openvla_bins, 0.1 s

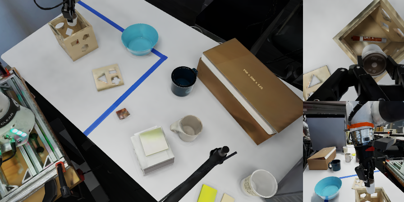R -329 -349 888, -23 41 88, 3 -90 42, 42. Camera 842, 0 -46 -89

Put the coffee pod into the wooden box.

127 126 129 128 128 129 5
